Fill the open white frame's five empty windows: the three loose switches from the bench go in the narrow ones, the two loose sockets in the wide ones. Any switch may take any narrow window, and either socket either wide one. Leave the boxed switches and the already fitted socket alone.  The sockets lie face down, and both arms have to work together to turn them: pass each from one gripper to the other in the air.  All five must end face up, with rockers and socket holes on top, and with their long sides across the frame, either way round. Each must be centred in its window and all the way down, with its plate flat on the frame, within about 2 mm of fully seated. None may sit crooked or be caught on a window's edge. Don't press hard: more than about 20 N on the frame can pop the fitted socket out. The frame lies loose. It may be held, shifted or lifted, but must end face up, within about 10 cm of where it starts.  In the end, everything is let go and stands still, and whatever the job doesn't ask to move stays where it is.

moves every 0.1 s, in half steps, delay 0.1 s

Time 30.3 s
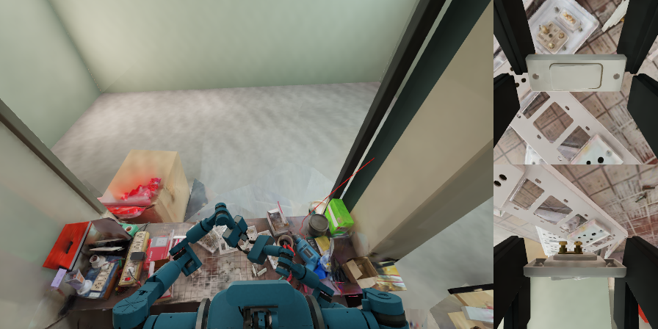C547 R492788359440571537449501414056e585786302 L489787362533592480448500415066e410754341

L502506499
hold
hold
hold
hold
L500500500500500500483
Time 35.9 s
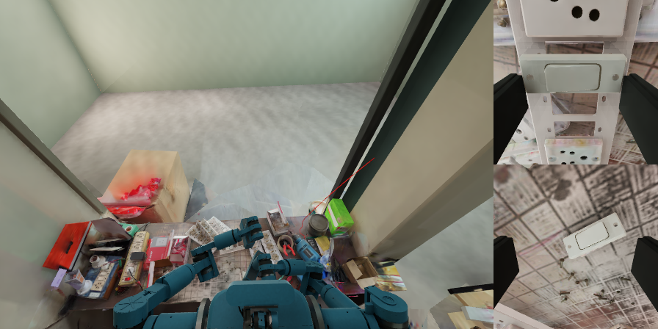C547 R493802328476597504473498404068e575768325 L488802374483598510523513404056e437752337

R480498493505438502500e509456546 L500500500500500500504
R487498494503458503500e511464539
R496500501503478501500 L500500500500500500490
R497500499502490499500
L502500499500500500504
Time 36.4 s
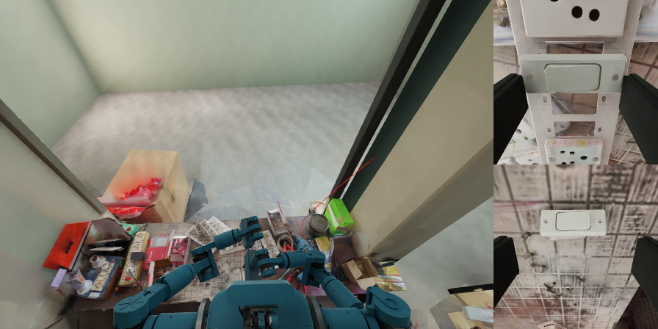C547 R490802327474597498507500400068e577761332 L488802374483598510523513404056e437752337

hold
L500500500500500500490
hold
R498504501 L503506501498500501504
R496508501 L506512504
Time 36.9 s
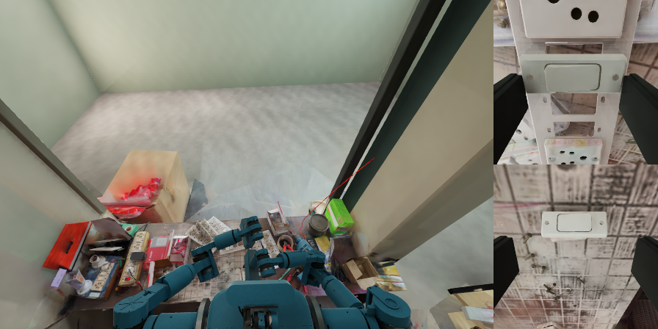C547 R490802327475597499507500400068e577761332 L489802374483598509524513404056e438752336

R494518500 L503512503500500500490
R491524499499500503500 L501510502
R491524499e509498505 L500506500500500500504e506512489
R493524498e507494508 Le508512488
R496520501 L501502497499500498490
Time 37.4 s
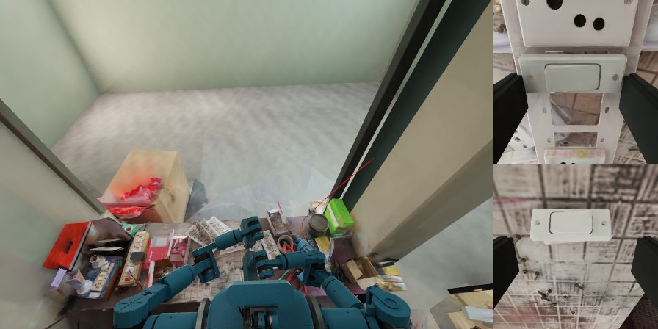C547 R488807327473596498508500400068e578761332 L489804375483598509523513404056e438753336

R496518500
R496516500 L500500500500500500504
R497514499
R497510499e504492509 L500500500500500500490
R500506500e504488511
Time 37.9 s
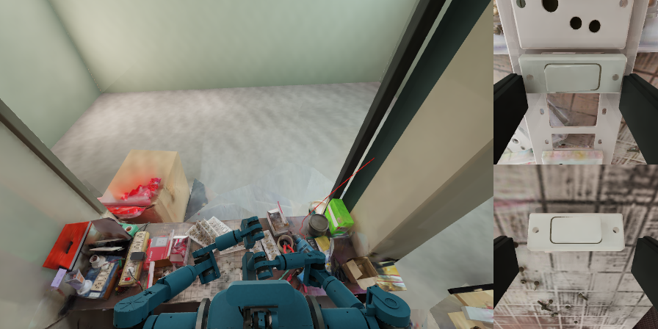C547 R486812326473596498507500400068e578761332 L489804375484598509524513404056e439754335

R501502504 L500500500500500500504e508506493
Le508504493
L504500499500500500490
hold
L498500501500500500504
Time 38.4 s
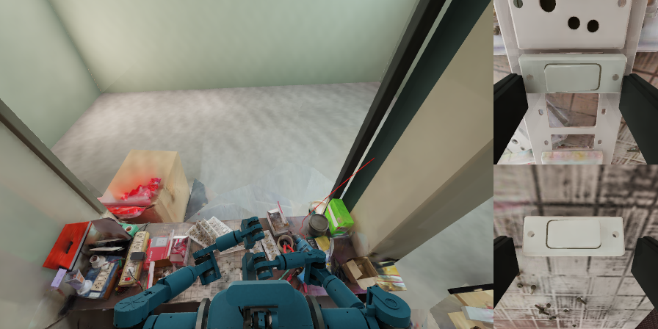C547 R487812327473596498507500400068e578761333 L489804374484598509523513403056e439755334

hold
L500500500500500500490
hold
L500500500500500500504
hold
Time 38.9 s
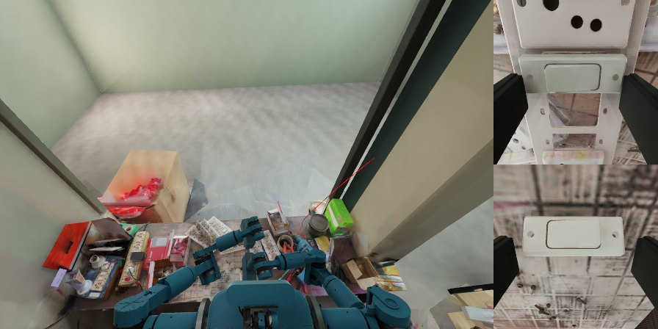C547 R487812327473596498507500400068e578761333 L489804375484598509523513404056e439755334

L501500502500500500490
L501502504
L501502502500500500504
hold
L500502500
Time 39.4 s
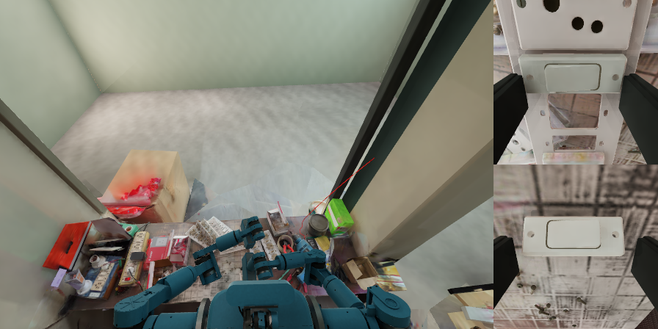C547 R487812327473596498507500400068e578761333 L489805375484598509523513404056e440755334

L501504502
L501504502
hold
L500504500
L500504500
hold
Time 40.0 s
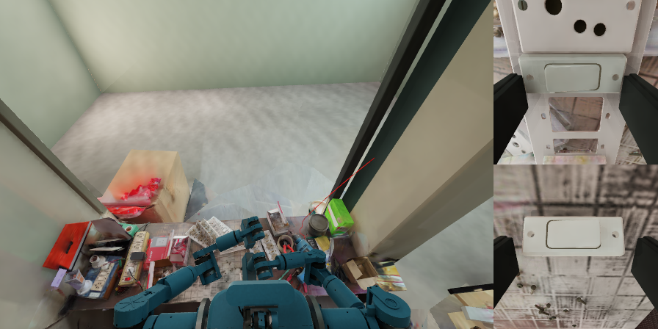C547 R487812327473596498507500400068e578761333 L489805375484598509524513404056e440755334

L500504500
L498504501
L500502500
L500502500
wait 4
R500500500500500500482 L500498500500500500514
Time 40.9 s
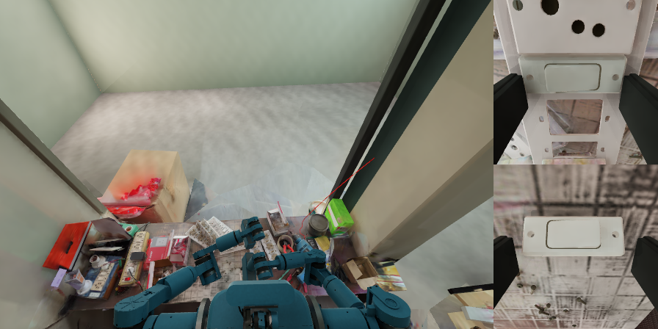C547 R487812327473596498507500400068e578761333 L490806375484598509524513404056e440755334

R500500500500500500482 L500496500500500500510
R500500500500500500491 L500500500
R500500500500500500493 L500504500
R502468506504492500494 L506472498501490497500
R507434512511484500494 L513438495502482495500
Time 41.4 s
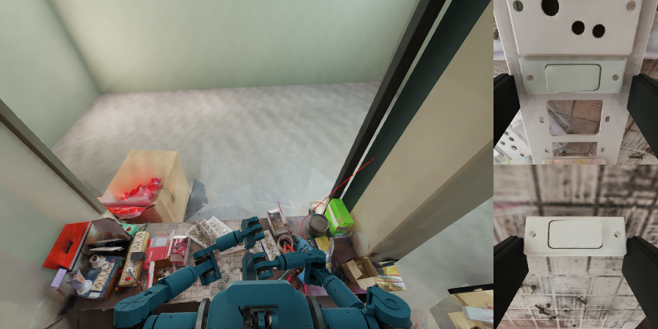C547 R487810327474597498509501400056e579758335 L489805375483598508526512404066e440755334

R511440528524464501490 L516442498505464485500
R517460538532448500490 L515458500507444480500
R527474552541436495504 L515460500508428476500
R530480561551426493500e531482520 L516456502506416472500
R534482564553422488500e530494512 L516458502501412470500
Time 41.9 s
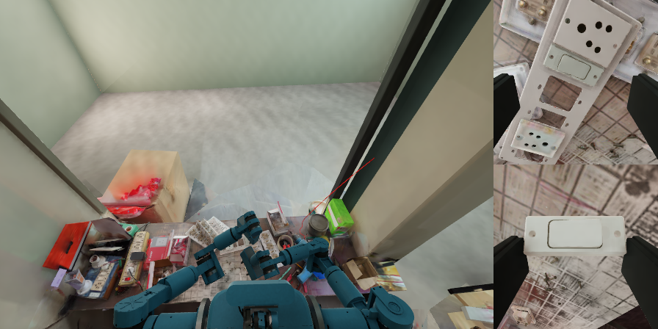C547 R491799337473595514552527419056e582748342 L493792375496599509570510430066e441754334

R533484556549424483500 L517458500498412468500
R532482560551426478500 L517456500495412470500e489502504
R534482564554426472500e530478516 L518456502492412469500e487500505
R534480564554428468500e527492509 L515454505488414468500
R532484559551430465500 L515456500484416470500
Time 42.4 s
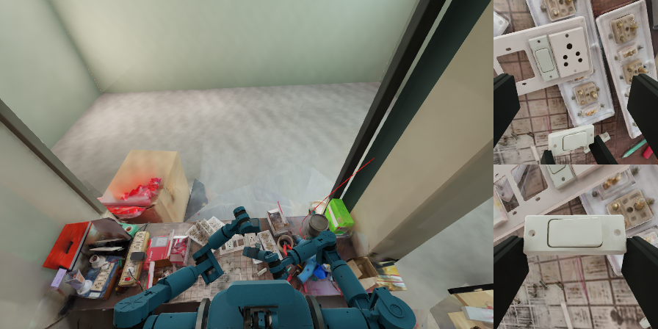C547 R500794353472587540594533493056e590742348 L498780375517598510598482509066e440755334

R533482562550432459500 L515464500483428474500e491500504
R536480563552434456500e527472515 L512472502485442478500e489500504
R531482557546444458500e523496504 L508492503490462487500
R526490544539456461500 L512510502494480491500
R517490532528468472500 L514530503497490497500e471508507
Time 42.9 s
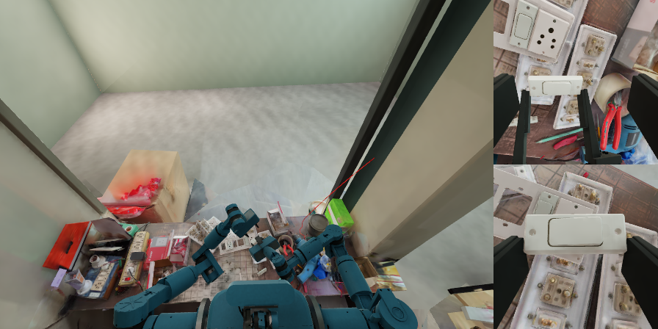C547 R508789369473574562579480557056e597735351 L502774376531594511573469561066e438756333

R513492523518480480500e513516495 L512542504e456504515
R506496510509490490500e509538486 L502534506
L503522503
L503508501e477494511
Re502514495 Le477492513
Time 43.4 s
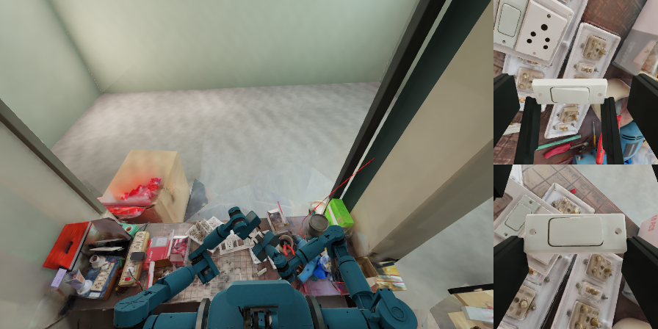C547 R509788372473571565571469563056e599736351 L505782376531594510572469562066e434757334

Re502514495 L497500503
hold
hold
hold
hold
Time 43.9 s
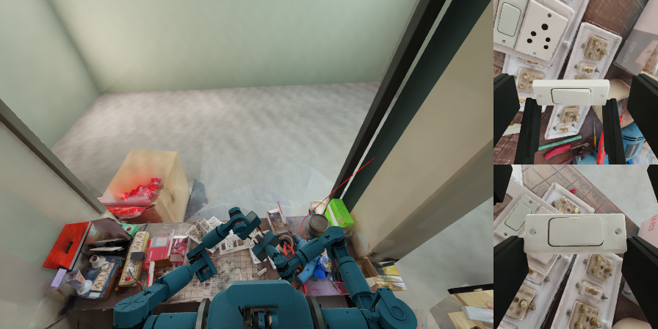C547 R509788372473571565571469563056e599737351 L504782376531594511572469563066e432756336

L499502498508496503500
L499504498514494509500
L502508495517492515500e504494505
L503510497520488518500e510494503
L502514499513494512500
L504516500
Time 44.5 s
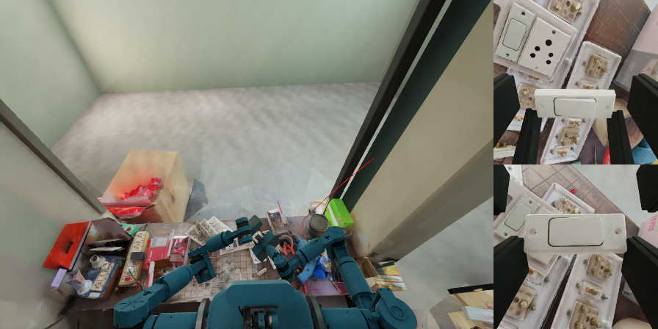C547 R509788372473571565571469563056e599738351 L505783376519594527570468563066e433756336

L503514503
L501512504
L501508502
L500506500
hold
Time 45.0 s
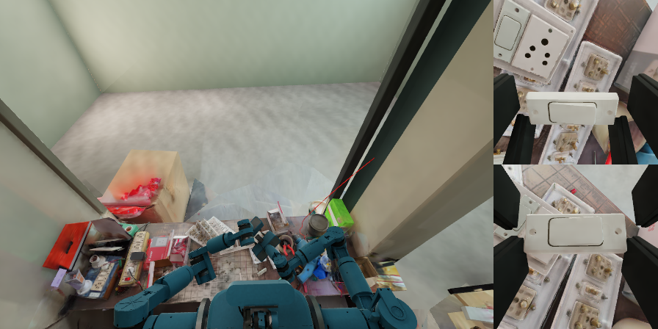C547 R509788372473571565571469563056e599738350 L505786377519594527570468564066e433757335

hold
hold
hold
L500500500500500500483
L500500500500500500483
L500500500500500500492
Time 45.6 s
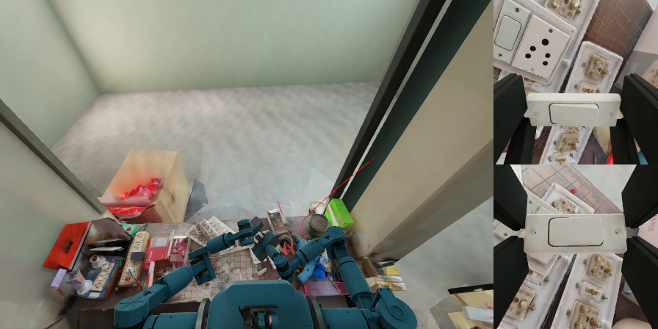C547 R509788372473571566571469563056e599738350 L505786377519595527570468564056e433757335

L501500502500500500494
L500500500500500500494
L500500500500500500494
L500500500500500500504
hold
hold
L500500500500500500490
R500500500500500500514 L500500500500500500504
R500500500500500500508
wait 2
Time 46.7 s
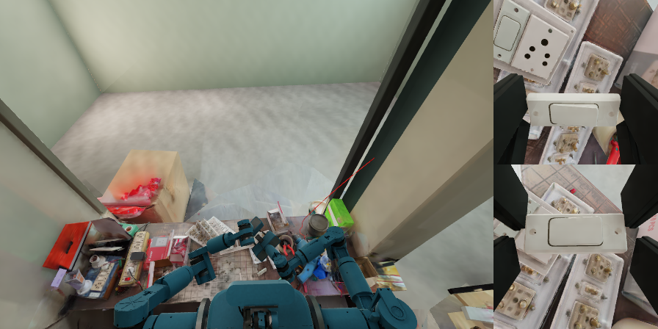C547 R510788372474571566571469563064e599738350 L505786377519595527570468564056e433757335

hold
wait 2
R503492492
R506482483
R510478464492502501500e493540481 L500500500500502500500
R512478448485504500500e483554472 L500500500501504502500
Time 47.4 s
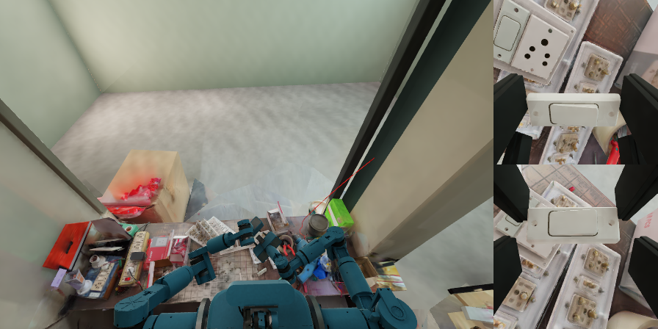C547 R512784369475572565572469562064e597740349 L505786377519595527571468563056e432756336

R503504432470510499500 L491502499503518507500
R496520431460512496500 L483504496503534514500
R495530422452516493500e445558459 L473506496505554524500
R494536412447518491500e438570447 L465508494505568530500e483480517
R490542409448518493500 L459510495502578533500e484482515
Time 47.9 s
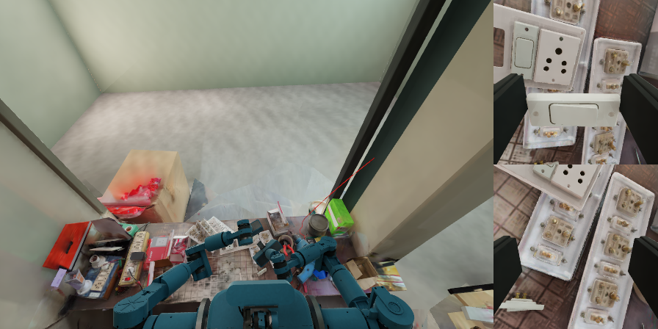C547 R513791349487593535579489560064e589751342 L499788376512596524594481529056e428753339

R493536423453520490500 L460510492501584534500
R496546439464514490500 L457508495500586532500
R496552457476510494500 L457510495497588531500e485484512
R499538477488506496500 L457510493493588531500e495496504
R501522491 L461512489490586530500
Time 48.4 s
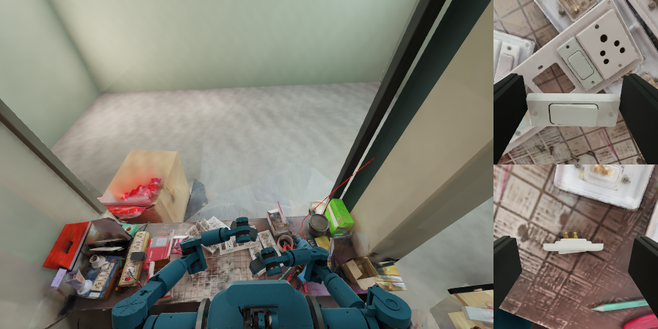C547 R512801336495599509586499552064e581759335 L489791373499599516585509448056e424747344

R501508497 L458510493489584528500
L457508495489582526500e494500502
L468514495488564520500e500512494
L476522494488550513500
L482530498492532507500
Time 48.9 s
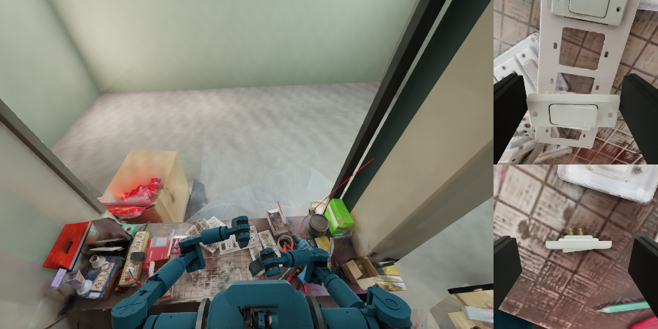C547 R512802335495600509585500552064e581760334 L480795371488599510529513405056e422747344

Re504492509 L486536503498514505500e502538478
Re504490509 L494530500e512544471
L501522497
L500510500
Le505510491
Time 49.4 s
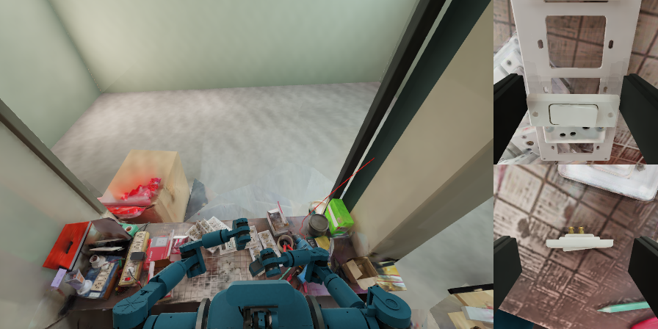C547 R512803335495600508585500552064e582759335 L478801372486599510524513404056e422752341

Le506510493
hold
hold
hold
R501508502 L502510499
R503514501497500499500 L502520499
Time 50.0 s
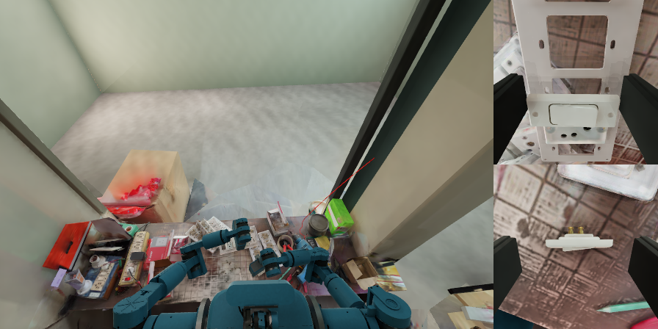C547 R512803335495600508585500552064e582760335 L478801372486599510523513404056e424754339

R504522500 L500518500e518528476
R503530503 L500512500e524530473
R503530503497498499500 L504508494
R503524501
R501520502
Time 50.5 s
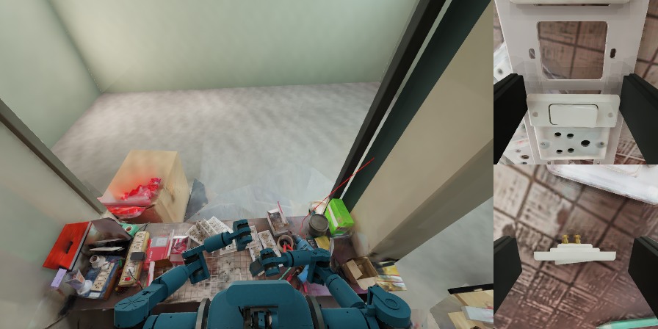C547 R512809336496600506585500552064e584761334 L478804372486599510523513404056e426759336

R501520502 Le518514485
R500514500 Le521516481
R500508500e505494507 L503502497
Re506492509
hold
